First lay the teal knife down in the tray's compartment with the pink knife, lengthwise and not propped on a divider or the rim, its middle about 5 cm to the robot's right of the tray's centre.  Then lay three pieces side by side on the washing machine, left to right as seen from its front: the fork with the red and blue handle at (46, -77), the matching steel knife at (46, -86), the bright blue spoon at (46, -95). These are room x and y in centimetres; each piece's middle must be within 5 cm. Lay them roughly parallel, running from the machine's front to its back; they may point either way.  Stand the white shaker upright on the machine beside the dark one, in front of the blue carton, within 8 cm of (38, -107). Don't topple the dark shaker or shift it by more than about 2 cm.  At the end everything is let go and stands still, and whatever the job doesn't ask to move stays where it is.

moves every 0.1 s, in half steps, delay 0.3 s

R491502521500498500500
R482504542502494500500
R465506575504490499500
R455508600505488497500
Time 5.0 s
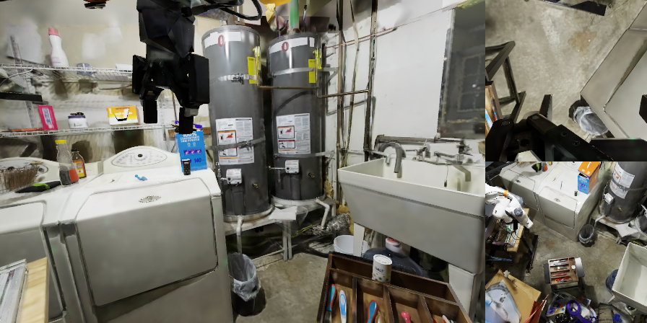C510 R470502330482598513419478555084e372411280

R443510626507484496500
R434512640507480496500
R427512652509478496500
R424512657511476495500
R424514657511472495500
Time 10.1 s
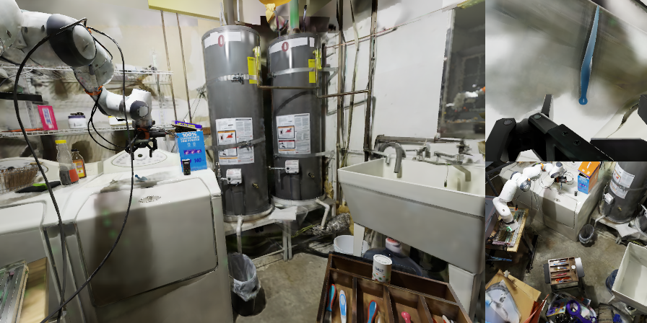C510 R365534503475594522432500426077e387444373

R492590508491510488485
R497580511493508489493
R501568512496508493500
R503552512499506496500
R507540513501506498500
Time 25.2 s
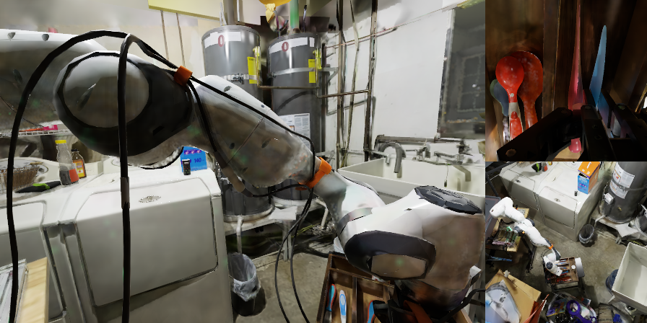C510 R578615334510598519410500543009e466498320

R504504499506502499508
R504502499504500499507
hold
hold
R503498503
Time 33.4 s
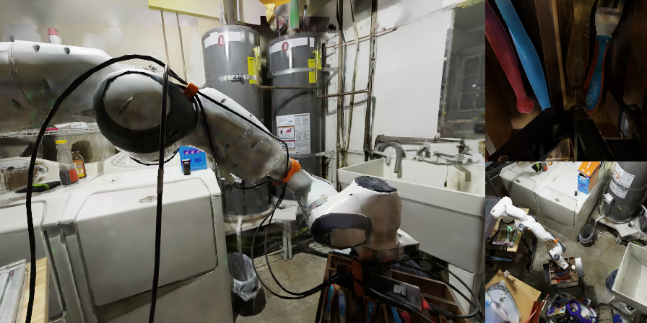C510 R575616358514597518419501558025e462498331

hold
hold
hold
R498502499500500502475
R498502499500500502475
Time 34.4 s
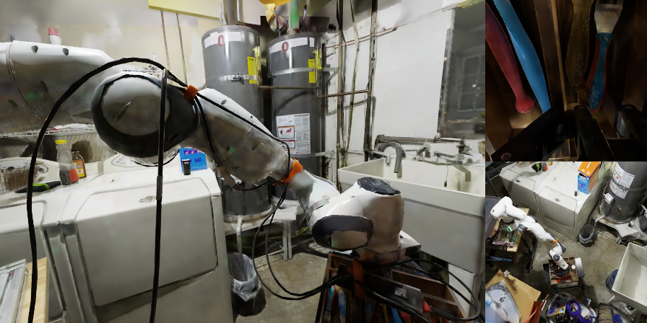C510 R575617359514597520419500558019e463499330

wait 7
R493490496
R488480493
R486462493
R486442493
R485416500
R483398504
R472392511
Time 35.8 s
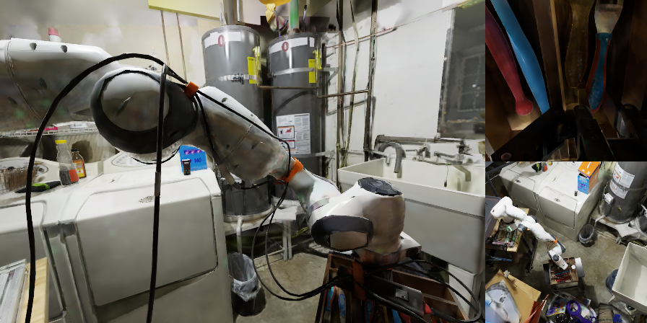C510 R574616358514597520418500558019e463496331

R460392514
R454408514
R451422512
R460446504
R470462497
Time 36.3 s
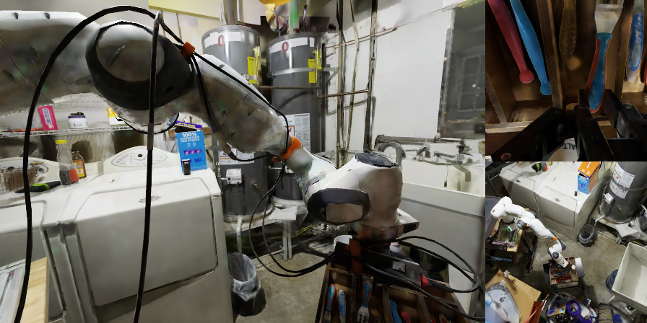C510 R573602360514597521418500558019e462483334

R482474492
R489480490
R494480493
R497480495
R498480499
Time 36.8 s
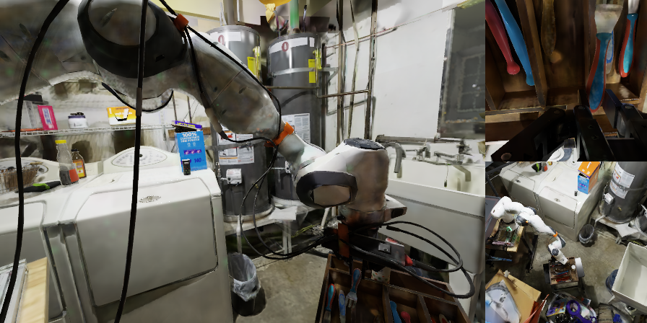C510 R568597362513597520418499558019e460473336

R498484500
R498490500
hold
R501504498
R503506497
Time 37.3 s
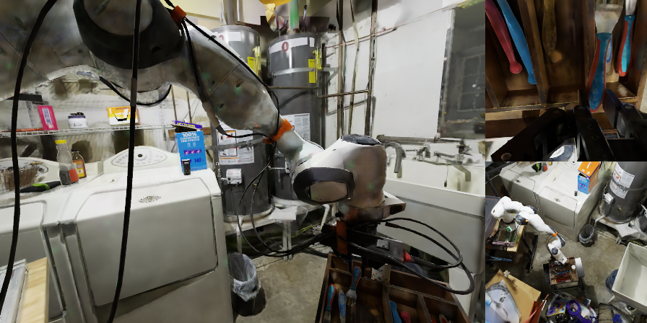C510 R567594362514597520419500558019e459470336

R504504499
R506504499
R506504499
R504504499
R504504501
R504504501
R504504501
R484496512
R467486523502498500490
R435474539502496500490
R407458550502494501490
R374440564505490503490
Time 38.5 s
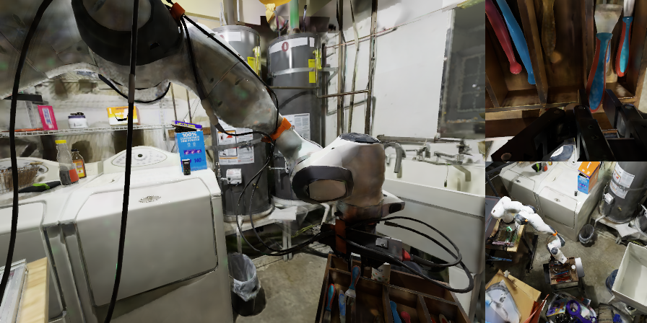C510 R566594362514597520419500558019e458468337

R351424572507488502490
R333416575507488502490
R320412574507486502490
R316410571507486504490
R313412569509484504490
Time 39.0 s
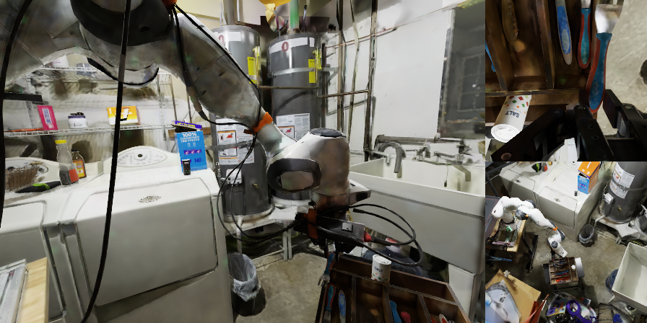C510 R553589373515597521416501554019e452458341

R317412566509484502490
R319414566509482502490
R320416565506482500490
R323418567508482500490
R325418566508482500490
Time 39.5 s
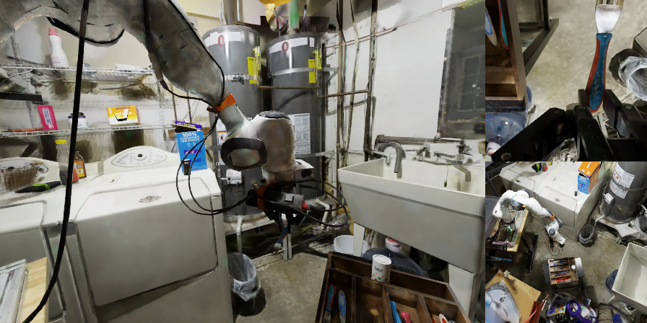C510 R525577389512596526411498546019e438439343

R329420565508480500490
R331422565508480500490
R335422566508480498490
R335424566508482498490
R336426568508484500490
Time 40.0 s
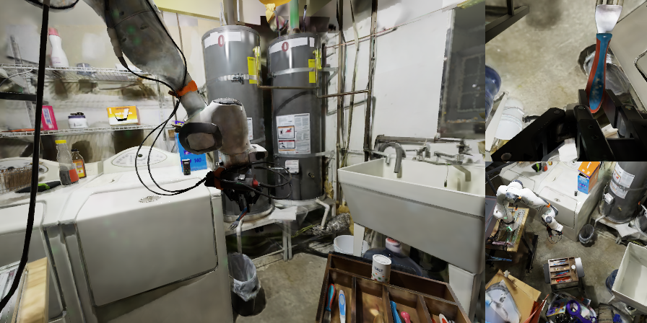C510 R496566404508594532406497535019e423425340

R336428568508484500490
R338430569508484500490
R340434569510484500490
R340436569510484500490
R342438568508484500490
